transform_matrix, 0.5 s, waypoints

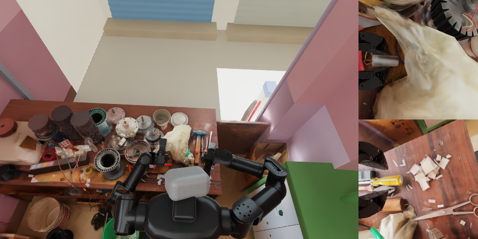R 401 -170 81, 23 -6 -97, 24 97 0, 43. L 446 133 34, 43 -3 -90, -6 -100 1, 23. Camera -93 25 1377, 54 1 -84, 4 -100 2
right matrix: -0.943 0.241 0.230 0.401 0.234 0.971 -0.056 -0.170 -0.237 0.001 -0.972 0.081; gripper: 0.043
left matrix: 0.899 -0.057 0.434 0.446 -0.049 -0.998 -0.030 0.133 0.435 0.005 -0.901 0.034; gripper: 0.023

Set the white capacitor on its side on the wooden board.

right matrix: -0.947 0.200 0.250 0.404 0.192 0.980 -0.053 -0.169 -0.255 -0.002 -0.967 0.064; gripper: 0.046
left matrix: 0.899 -0.054 0.434 0.448 -0.049 -0.999 -0.021 0.135 0.434 -0.002 -0.901 0.032; gripper: 0.037
